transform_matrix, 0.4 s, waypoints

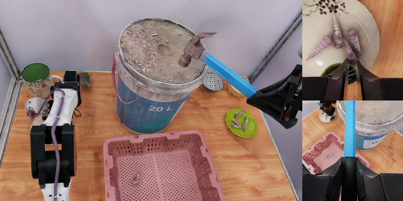R 288 -146 476, 64 69 -35, 72 -69 -6, 21. L 493 370 27, 10 54 -83, 97 14 21, 13. Camera 6 193 867, 56 -19 -81, -10 -98 16
right matrix: 0.286 0.717 0.635 0.288 0.217 -0.694 0.686 -0.146 0.933 -0.058 -0.354 0.476; gripper: 0.021
left matrix: -0.227 0.969 0.101 0.493 0.829 0.137 0.543 0.370 0.512 0.207 -0.834 0.027; gripper: 0.013

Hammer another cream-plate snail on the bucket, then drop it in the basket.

right matrix: 0.285 0.716 0.637 0.288 0.217 -0.696 0.685 -0.146 0.934 -0.057 -0.353 0.476; gripper: 0.000
left matrix: 0.135 0.943 0.303 0.477 0.854 -0.266 0.447 0.363 0.502 0.199 -0.842 0.028; gripper: 0.000
